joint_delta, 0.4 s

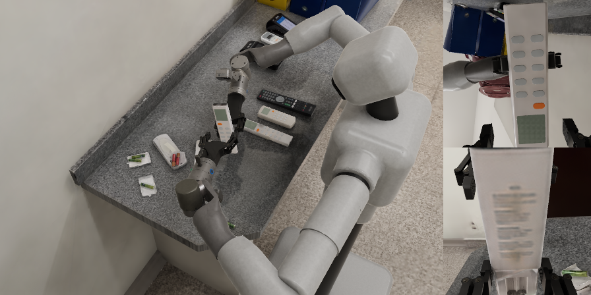R joints 87 36 -110 -81 91 -7 61, 383 55 152, -28 95 -13, 94 24 -24, 45. L joints -81 84 90 -112 94 -11 48, 374 118 209, 20 -96 -22, 94 25 -23, 67. Camera -9 853 1169, 29 -56 -77, -89 -46 0

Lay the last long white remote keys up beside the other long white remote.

R500502502499502499501486 L500500500500500500500501
